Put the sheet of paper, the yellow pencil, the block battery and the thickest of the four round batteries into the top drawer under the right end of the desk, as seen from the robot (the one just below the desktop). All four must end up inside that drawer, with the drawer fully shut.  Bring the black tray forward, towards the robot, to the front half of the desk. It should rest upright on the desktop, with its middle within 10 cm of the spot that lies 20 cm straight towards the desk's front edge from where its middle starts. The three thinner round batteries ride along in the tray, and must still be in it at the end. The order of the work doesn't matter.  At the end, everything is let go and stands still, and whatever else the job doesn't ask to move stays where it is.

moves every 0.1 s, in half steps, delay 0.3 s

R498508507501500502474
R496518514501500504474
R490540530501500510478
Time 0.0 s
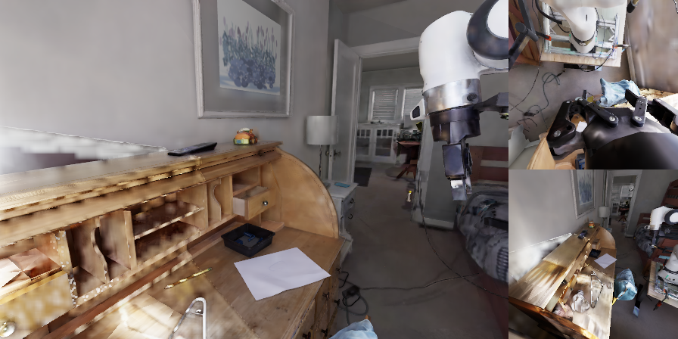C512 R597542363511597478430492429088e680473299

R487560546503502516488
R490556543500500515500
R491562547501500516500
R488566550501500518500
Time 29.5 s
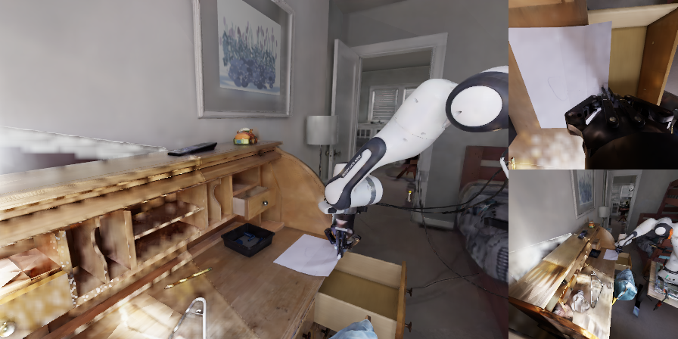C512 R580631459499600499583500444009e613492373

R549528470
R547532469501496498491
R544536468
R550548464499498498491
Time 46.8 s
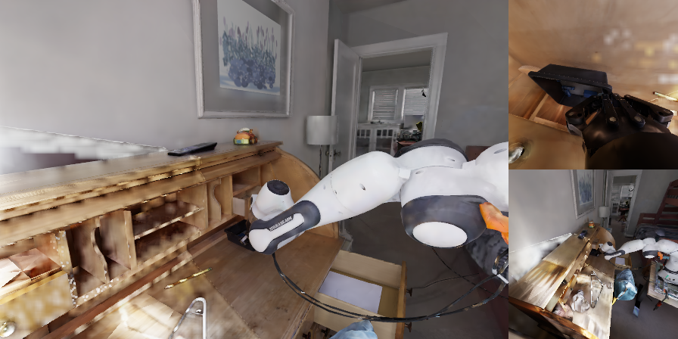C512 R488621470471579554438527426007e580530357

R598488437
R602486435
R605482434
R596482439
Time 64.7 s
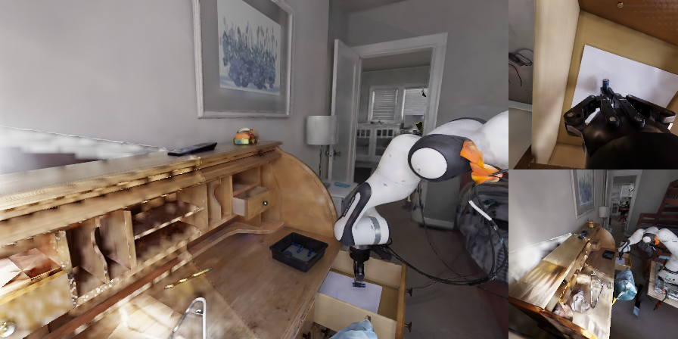C512 R598669468502600500473500404014e609519389

R492508502
R492502502
R492496502
R492492502
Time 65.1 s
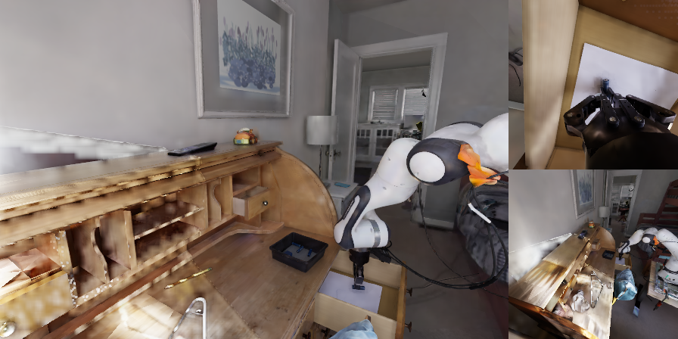C512 R598671468502600500473500404014e609521390

R492492502
R494492502
R496492499
R498494499
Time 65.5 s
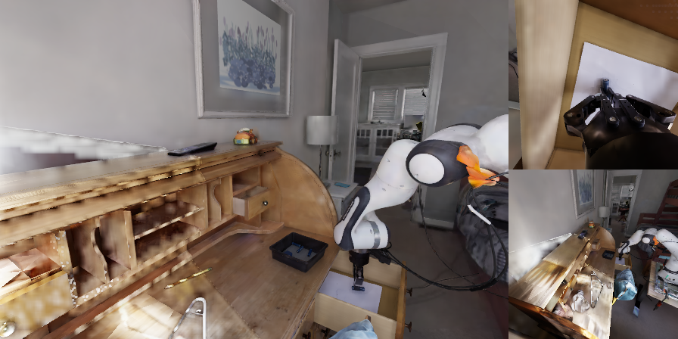C512 R597672468501600500474500404014e609521391

R499494498
R499494498
R499494498
R499494498
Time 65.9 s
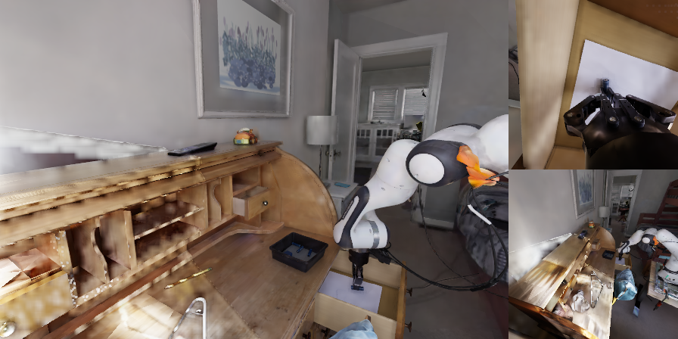C512 R597672469500600500474500403014e609521391

R499494498
R499494498
R501494498
R501496496
R503498495
R503498495
R502500493
R503500495499500498518
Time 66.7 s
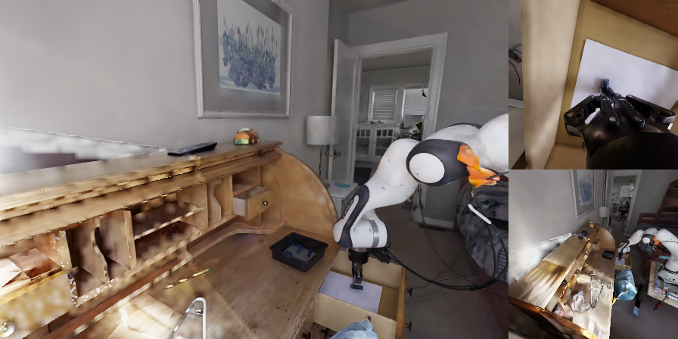C512 R596671469500600501474500403014e609521390

R503498495499500498518
R501498498499500498517
R499498498499500498508
hold
hold
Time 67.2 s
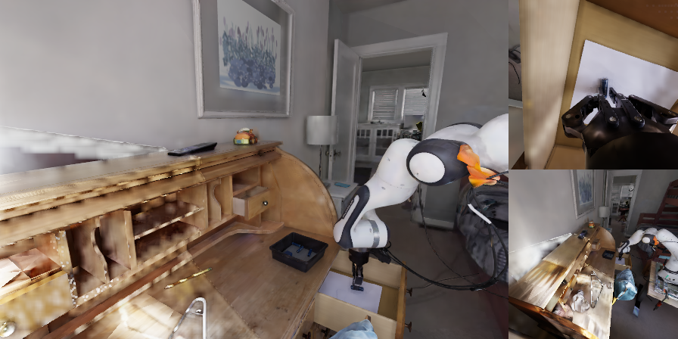C512 R597671468500600500474500403031e609521390

hold
hold
hold
R504500501
R504500501
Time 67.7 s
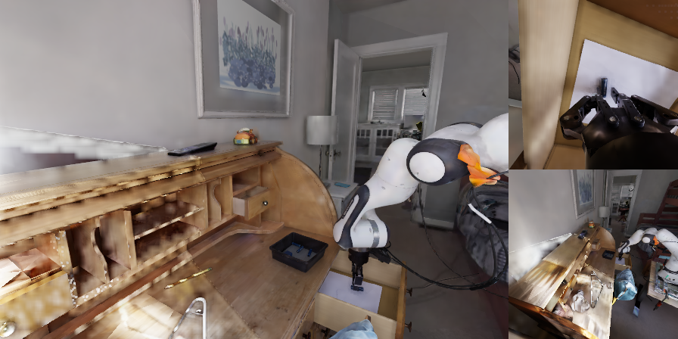C512 R596671468500600500475500403031e609521390

R504490501
R502480501500498500500
R501446498502492499500
R501416496502486501500
